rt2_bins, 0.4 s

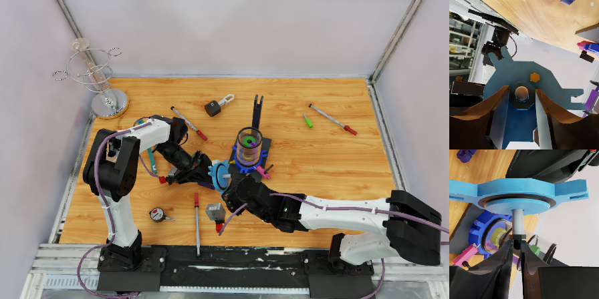R 215 -2 145, 61 59 -53, 40 36 85, 9. L 231 66 109, -41 -69 -60, 91 -26 -33, 26. Camera -163 7 962, 50 3 -86, 2 -100 -2

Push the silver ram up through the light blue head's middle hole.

0 130 140 121 128 128 128 255 128 128 127 128 128 128 255
